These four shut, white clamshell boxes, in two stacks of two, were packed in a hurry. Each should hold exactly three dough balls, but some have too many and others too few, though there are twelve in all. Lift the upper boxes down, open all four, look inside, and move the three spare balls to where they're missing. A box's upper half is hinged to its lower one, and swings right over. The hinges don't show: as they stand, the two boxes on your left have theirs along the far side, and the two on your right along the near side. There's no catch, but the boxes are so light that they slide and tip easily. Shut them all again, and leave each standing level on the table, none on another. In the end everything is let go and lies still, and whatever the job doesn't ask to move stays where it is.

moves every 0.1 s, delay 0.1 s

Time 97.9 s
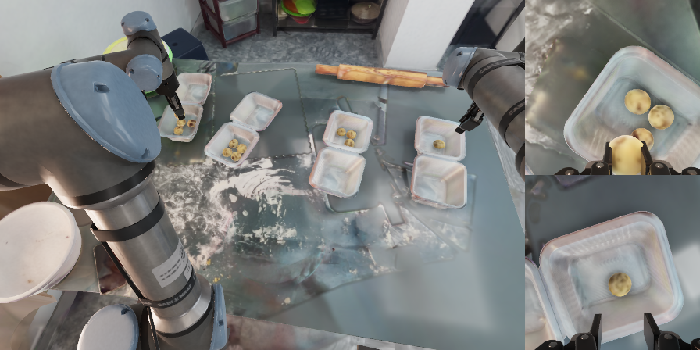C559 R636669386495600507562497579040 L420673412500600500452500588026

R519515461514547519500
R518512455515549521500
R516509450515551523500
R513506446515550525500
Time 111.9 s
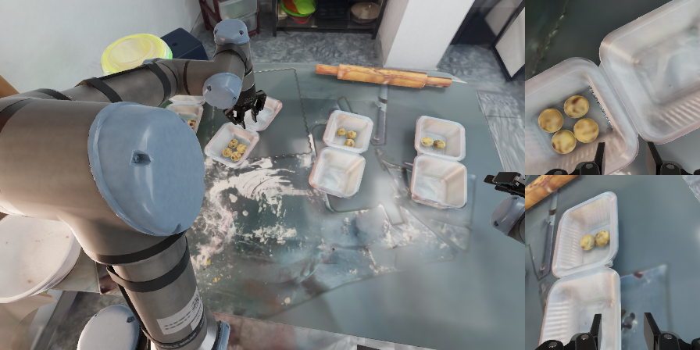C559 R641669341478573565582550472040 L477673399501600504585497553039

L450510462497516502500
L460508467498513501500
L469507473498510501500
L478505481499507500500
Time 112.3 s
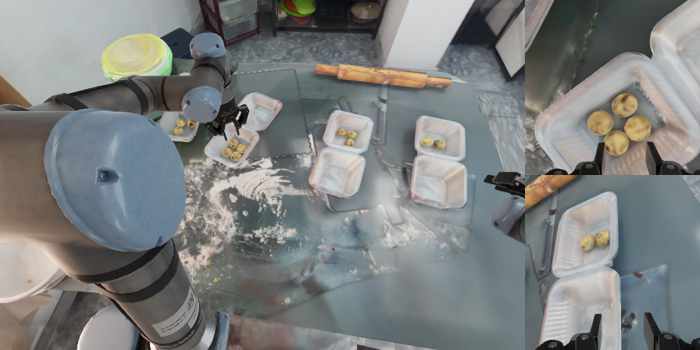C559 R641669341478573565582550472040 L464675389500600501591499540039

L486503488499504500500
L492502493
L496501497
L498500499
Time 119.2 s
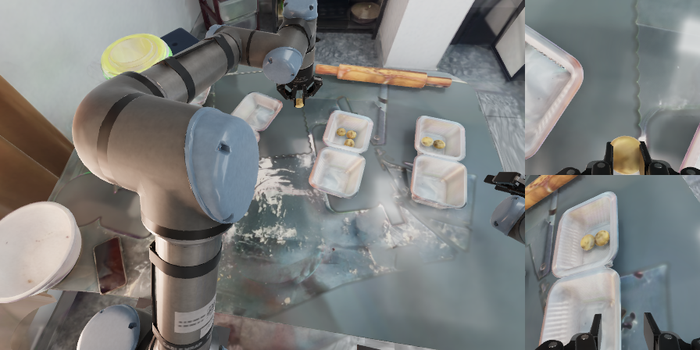C559 R641669341478573565582550472040 L524666414505599509600495503024

L605502494503513498490
L625504483503515497490
L641506469503517497490
L616506472503514497490
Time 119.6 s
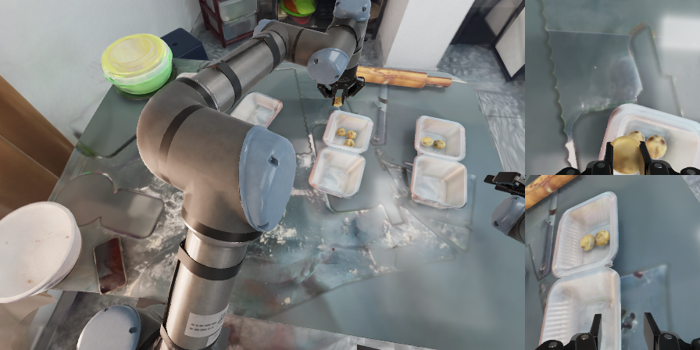C559 R641669341478573565582550472040 L554666412509599511599493490024

L628508459503516497490
L631510448503517497490
L603509455502513498490
L605510446502514497490
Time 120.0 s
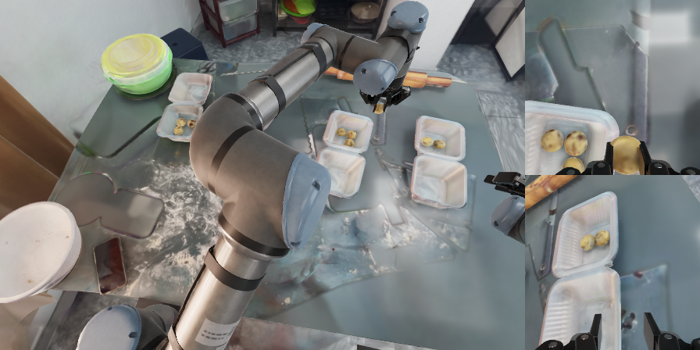C559 R641669341478573565582550472040 L584668403513598512597490477024

L600511442502513497490
L595511439502513497490
L584510442502512497490
L563508453501509498490
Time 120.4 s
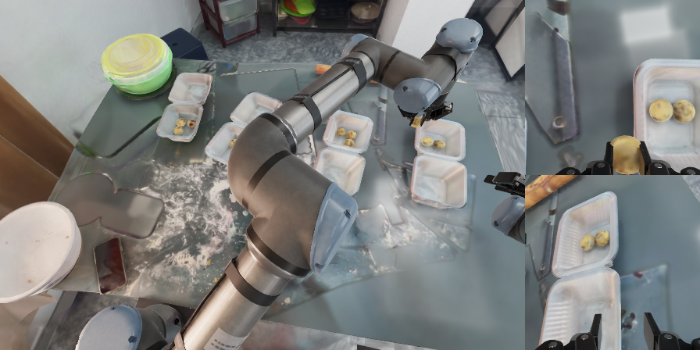C559 R641669341478573565582550472040 L609670390517598512593488466024

L541506468501506499490
L524505480500503500490
L512503489
L506503494
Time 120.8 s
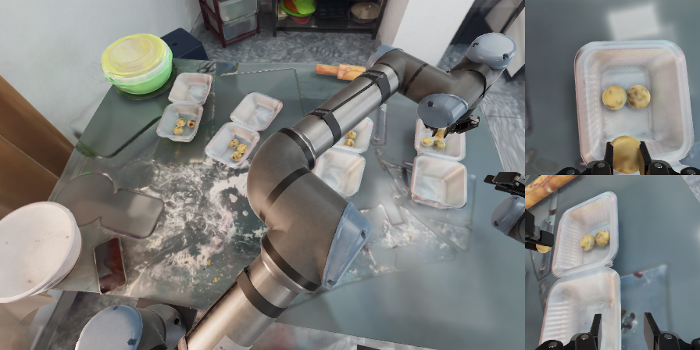C559 R641669341478573565582550472040 L620671381519597512591487461024

L503502497
L501502498
L501502499
hold
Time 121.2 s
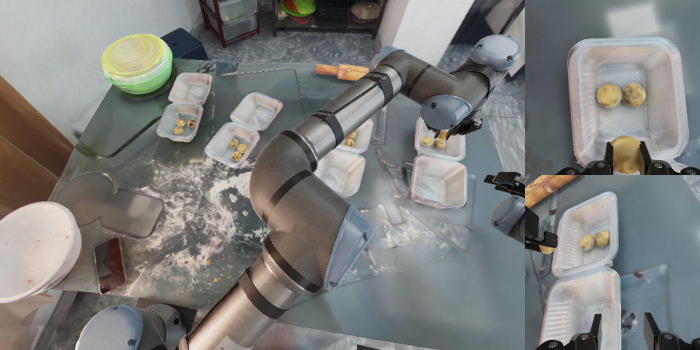C559 R641669341478573565582550472040 L621671380519598512591488460024

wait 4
L500505501
L502511502
L503517503
L504522503
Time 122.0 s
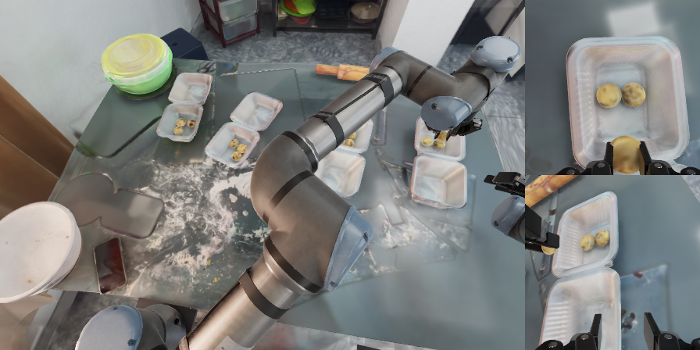C559 R641669341478573565582550472040 L622672380518598512591488460024

L505523503
L505523503500501499490
L505523503
L505519502
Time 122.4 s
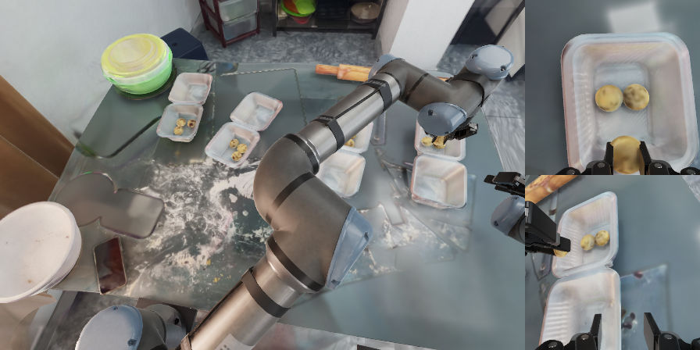C559 R641669341478573565582550472040 L623678380518598512591488460024

L504521502
L504522502
L504523503
L505523503
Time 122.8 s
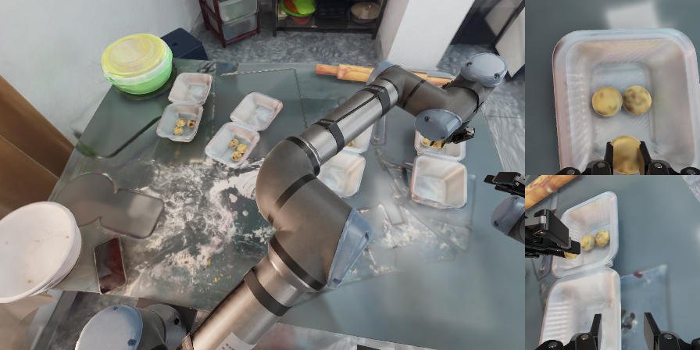C559 R641669341478573565582550472040 L624683381519598512591487460024

L505523503
L505523503
L505523503
L505519503
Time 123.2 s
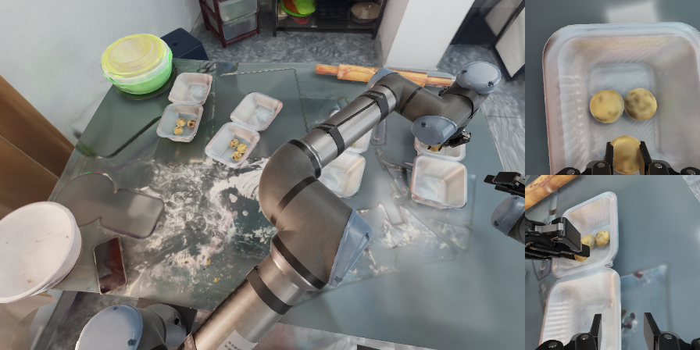C559 R641669341478573565582550472040 L625689382519598512591487460024

L504516502
L504514502
L503510501501500500515
L503506501501500500515
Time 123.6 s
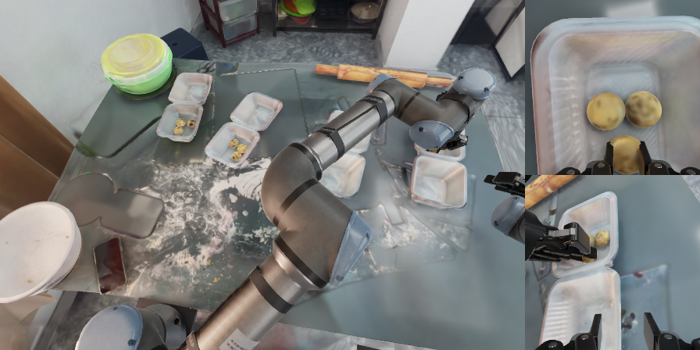C559 R641669341478573565582550472040 L626693382519598512591487460024

L502503500501500500515
L501501500500500500515
L501500500500500500510
hold
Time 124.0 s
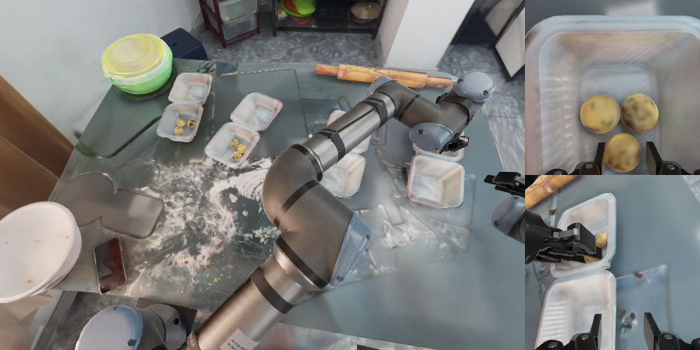C559 R641669341478573565582550472040 L626694382519597512591488460039

hold
hold
hold
hold
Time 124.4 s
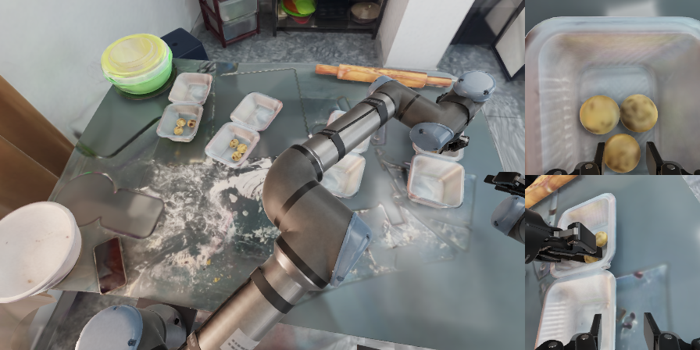C559 R641669341478573565582550472040 L626694382519597512591488460040

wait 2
L498490499
L496480498
L492458495
L488438493
L485424491
L483415490
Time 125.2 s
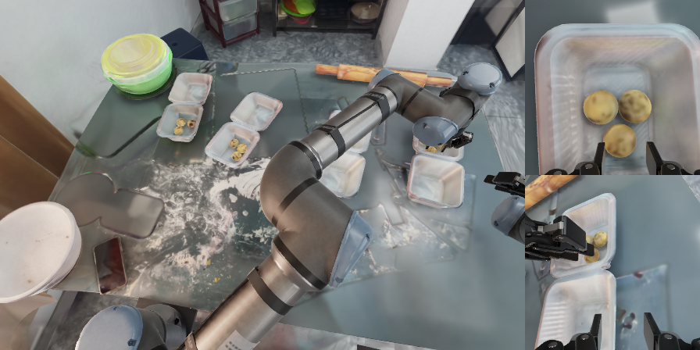C559 R641669341478573565582550472040 L625686381519598512591488460040

L486432492
L490452494
L493472497
L496485499
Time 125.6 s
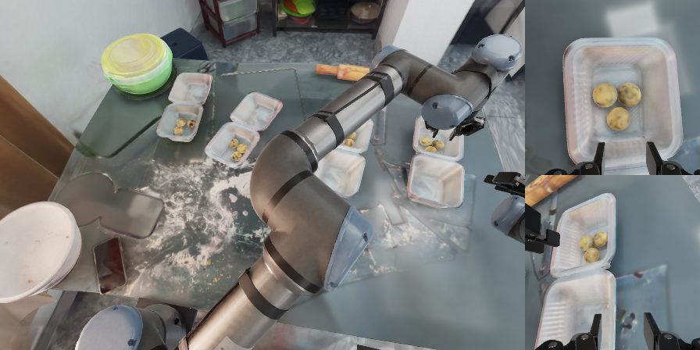C559 R641669341478573565582550472040 L622670379519598512591488460040

L498492500
L499496500
hold
hold
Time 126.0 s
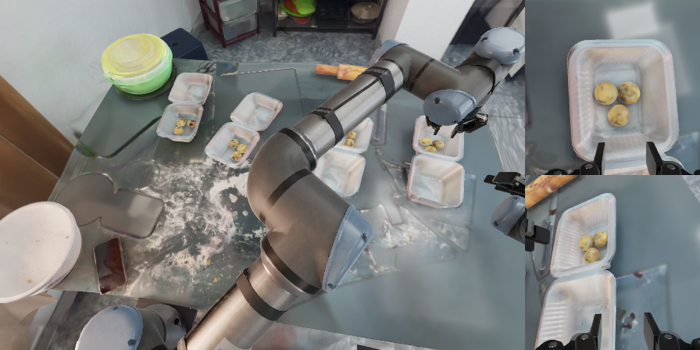C559 R641669341478573565582550472040 L621667379519597512591488460040

hold
L500502501
L500502501
L500502501
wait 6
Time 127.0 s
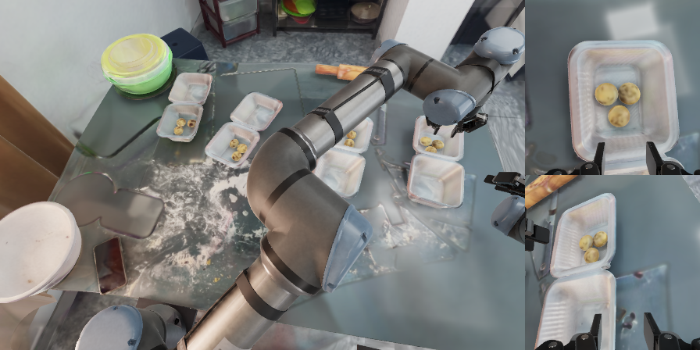C559 R641669341478573565582550472040 L621667379519597512591488460040

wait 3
L492500505500500502500
L468503519501499506500
L431507538503498513500
L387509557504498521500
L399504549504498518500
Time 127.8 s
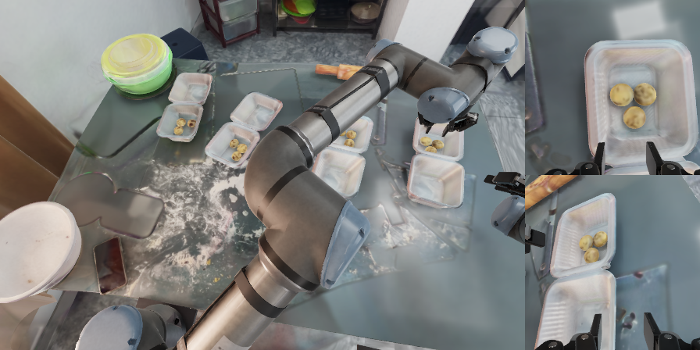C559 R641669341478573565582550472040 L614669383514598513591492460040

L366505555503498524500
L397502539502498518500
L363502542501499524500
L394500530500499518500
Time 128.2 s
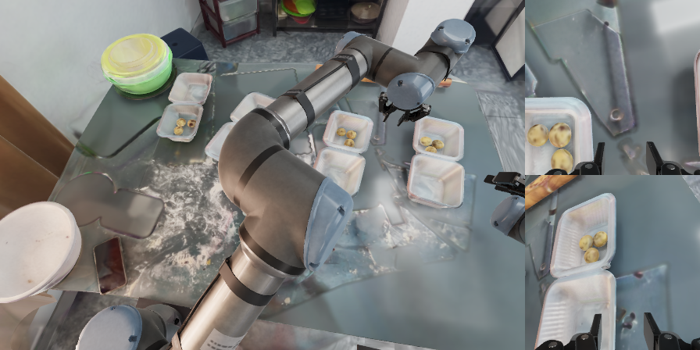C559 R641669341478573565582550472040 L586671397496599516592510462040

L359499529499500524500
L391497520498500519500
L361496517497500524500
L393495510497500518500
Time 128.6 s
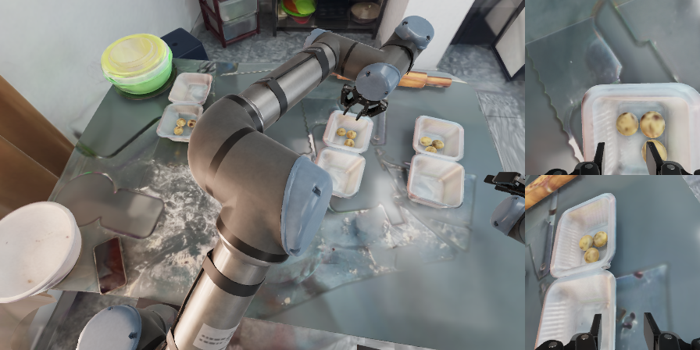C559 R641669341478573565582550472040 L556672404478596516589526462040

L371493505495500522500
L363491499494501523500
L390492497495501519500
L395491493494501518500
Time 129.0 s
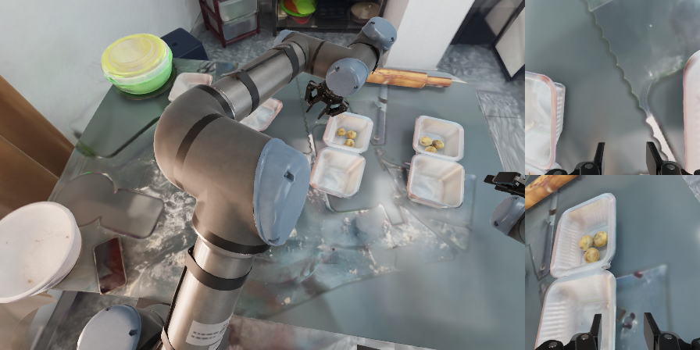C559 R641669341478573565582550472040 L526671407461591512583540461040

L420492492495501514500
L444493494496501510500
L465495496498500506500
L481496498499500503500
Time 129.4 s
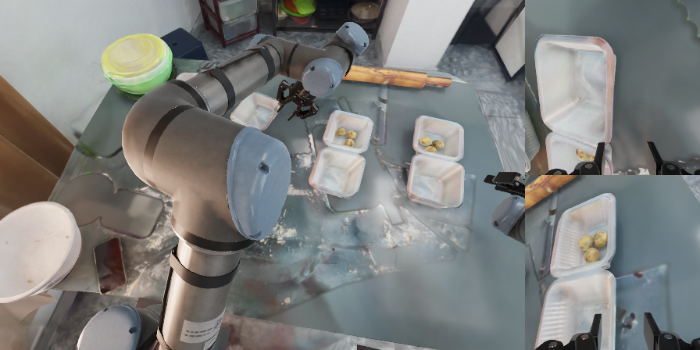C559 R641669341478573565582550472040 L505670406450586509577549458040

L491497499
L496497499
L498497500
L499497500
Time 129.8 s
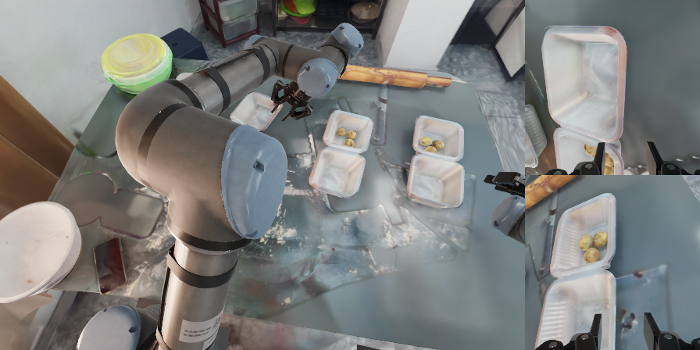C559 R641669341478573565582550472040 L502669405448585508576550458040

L500498500
hold
hold
hold
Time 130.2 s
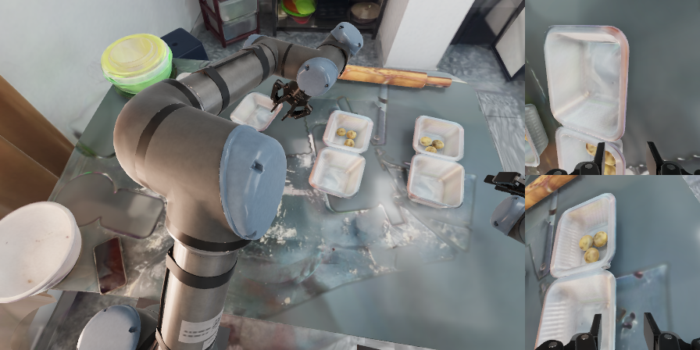C559 R641669341478573565582550472040 L502669405448585509576550458040

hold
R499502501501501500500 L501504505499500501500
R498504501503502499500 L501507509498499501500
R496506501504503499500 L502511514497498502500
R495507501505504498500 L502514518496497502500
R494508501506504498500 L501515519496497502500
R494508501506504498500 L501515520495497502500
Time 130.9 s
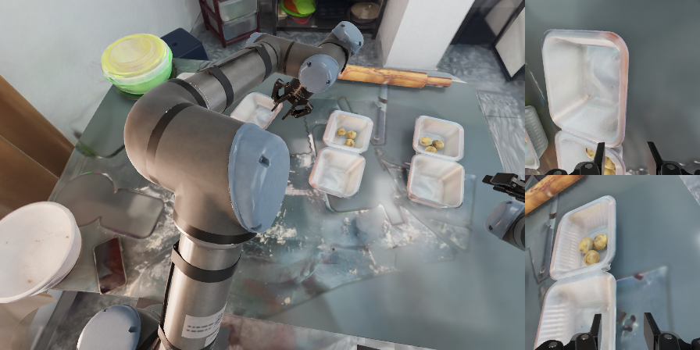C559 R640670341480571568582550472040 L502670408447585506576550458040

R494508501507504498500 L501516520495497502500
R495507501505504499500 L501513517496497502500
R494507501506504499500 L501514517496497502500
R494507501506504498500 L501514517496497502500
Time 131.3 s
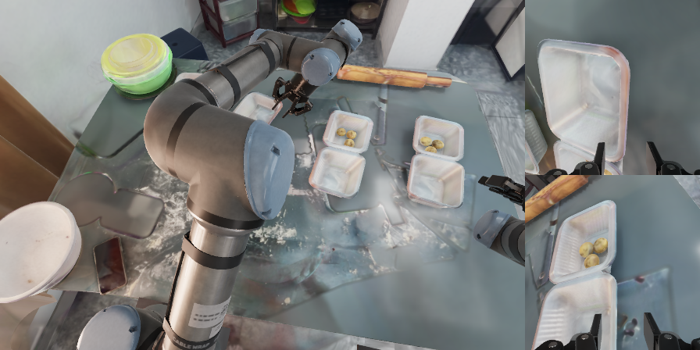C559 R639672341484568572582550472040 L502674412446584502576550458040

R494508501506504498500 L500515517496497502500
R493509501506505498500 L500516518495497502500
R493509501507505498500 L500517519495497503500
R493509501507505498500 L500517519495497503500
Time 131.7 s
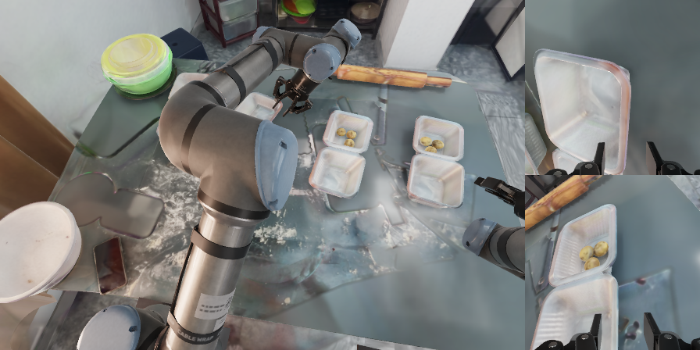C559 R637674342487564576582550471040 L503677416444583498576550458040

R494508500506505498500 L500515517496497502500
R493510501507505498500 L498515514496497502495
R492511501508506497500 L497515511496497502495
R491513501508506497500 L496515508496497502495
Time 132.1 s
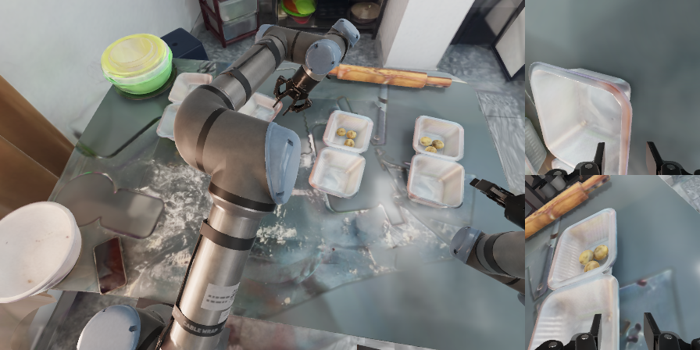C559 R636676342492560580582550471040 L503680421442581493576550458040

R490513501508506497500 L496514506496497502490
R491512501508506497500 L495514505497498502500
R492509501506504498500 L496511504498498501500
R493509501505503499500 L496510504498498501500
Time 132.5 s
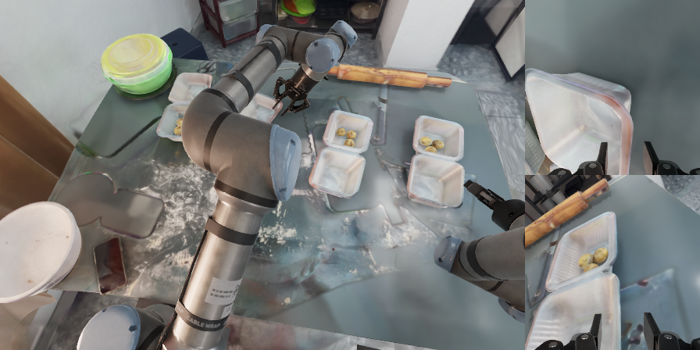C559 R634679342498555584582550470040 L502683422441580490576550458032

R494509501504503499500 L496510503498499501506
R495509501504502499500 L496510503498499501506
R495509501503502499500 L496510503498499501506
R495508501503502499500 L496509503498499501506
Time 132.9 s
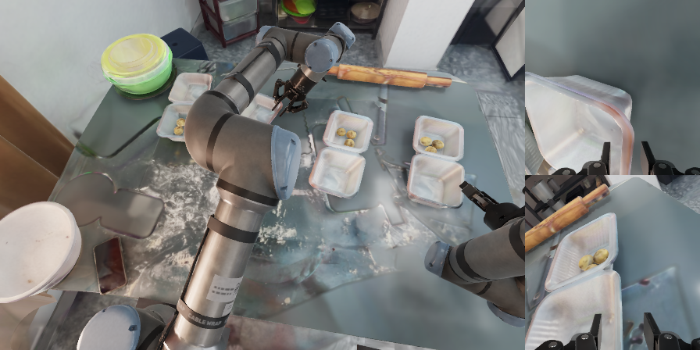C559 R632681343500551586581550470040 L501685423441580488576550458032

R495508501503502499500 L496509502
R496507501 L497508502498498501500
R497506501 L497507502
R497505501 L498505501
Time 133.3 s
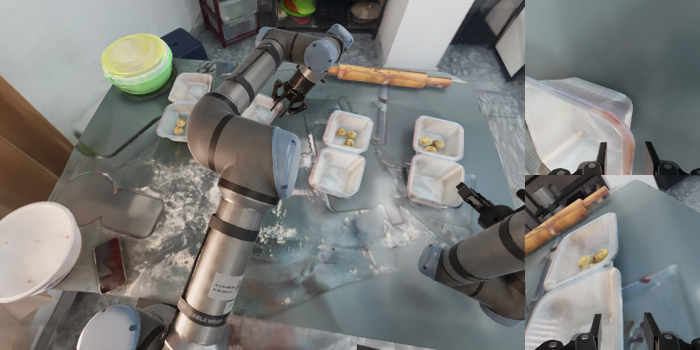C559 R631682343502549587581550470040 L500687423440579486576550458036

R497505501 L499504501
R497505501501501500500 L500503501
R497505501 L500503501
R498505500 L500502500
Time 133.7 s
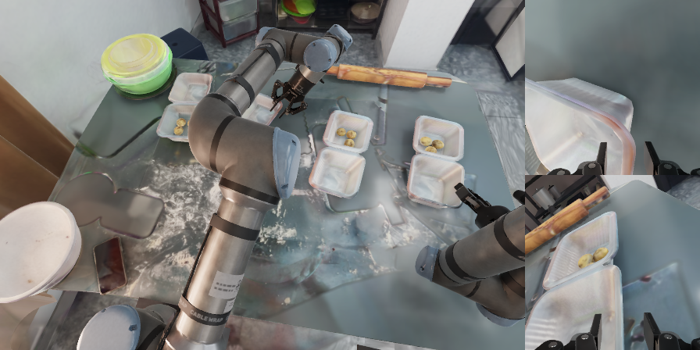C559 R631683343503548587581550470040 L500687424440578485576550458036

R498504500
R498504500501501500500
R498504500
R498504501
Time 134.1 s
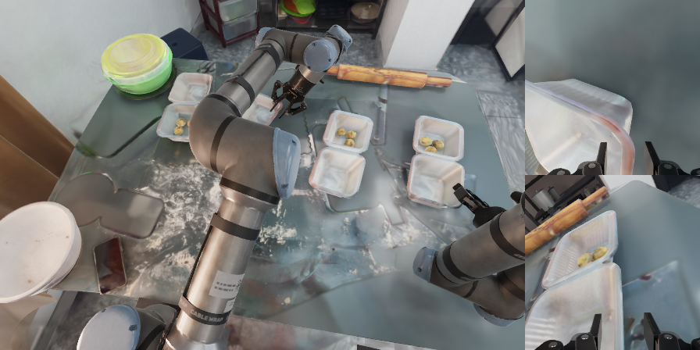C559 R630684344503548588581550470040 L500688424440578485576550458036

R498504501501500499500
R497504501
R497504501501500499500
R497504501
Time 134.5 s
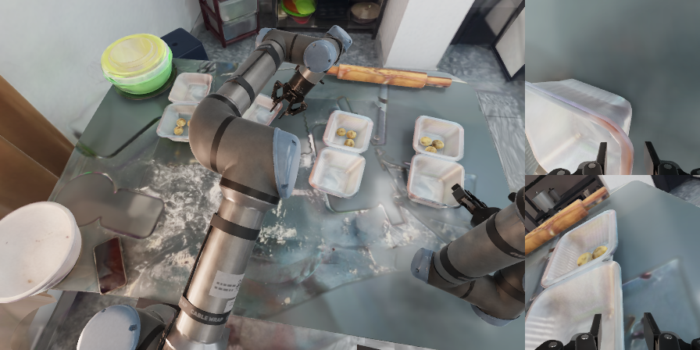C559 R630685344504547588581550470040 L500688424440578485576550458036

R498503500
R499503500501501500460 L500498501500500500464
R499502500501501500460 L500499501500500500464
R500501500501501500460 L500499501500500500464
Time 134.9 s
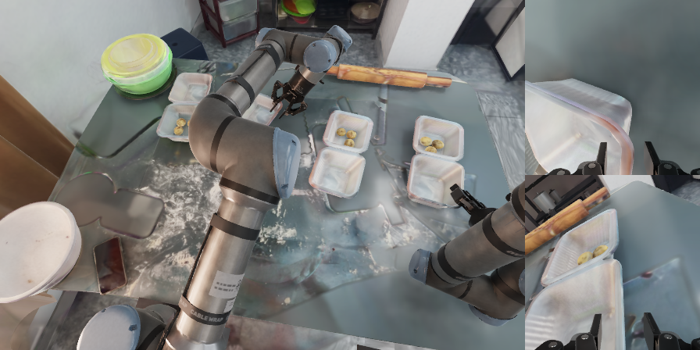C559 R629686344504546589581550470040 L500688423440578485576550458036

hold
R500501500500500500475 L500500500500500500479
R500501500500500500490 L500501500500500500490
R500501500500500500493 L500502500500500500490
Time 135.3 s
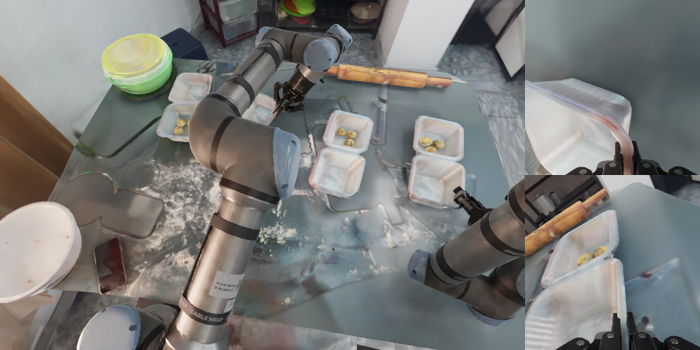C559 R629686344505546589581550470008 L500687424440579485576550458009

R500501500500500500493 L500502500500500500490
R500500500500500500493 L500502500
hold
hold
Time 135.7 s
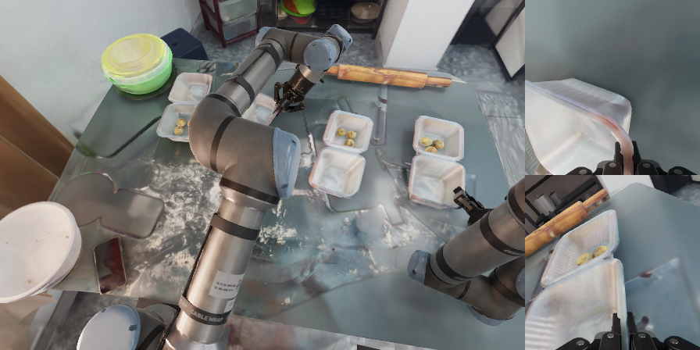C559 R629686344505545589581550470008 L500688424440579485576550458009

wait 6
R500494500493500502493
R500489499487500505493
R499487499485500505493
R499482498481500507493 L500492499506500497490
